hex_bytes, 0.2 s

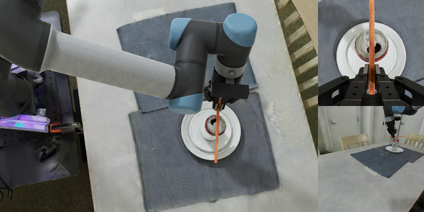R 175 963 217, -3 91 -41, -100 0 8, 8. Camera 1132, 0 98 22, 100 0 0

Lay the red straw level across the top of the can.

7BD7FE853800800800FFB
